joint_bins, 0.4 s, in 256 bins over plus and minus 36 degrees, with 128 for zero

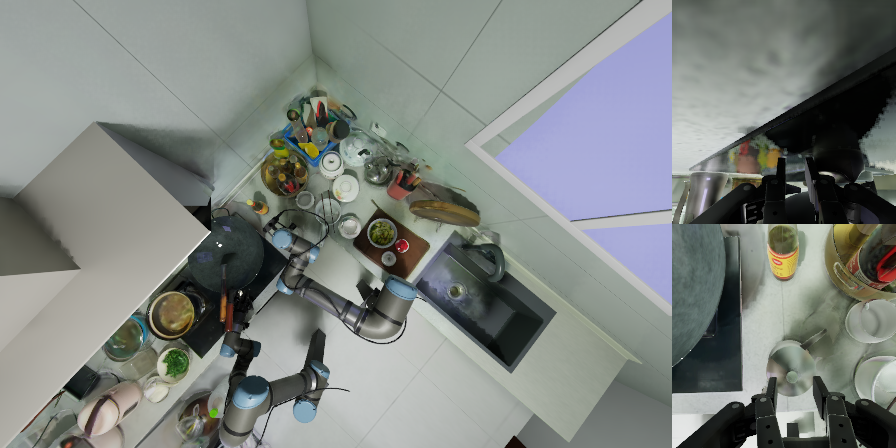R joints -75 -105 -87 -67 88 14, 655 -275 248, 21 0 -98, 0 -100 0, 40. L joints -70 -126 -124 3 39 -121, 627 169 20, 51 -62 -60, 77 64 -1, 23. Camera 418 -394 1453, 7 -7 -100, -74 -67 0

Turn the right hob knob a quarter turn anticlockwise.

128 128 128 128 128 128 118 126 127 129 129 129 125 69
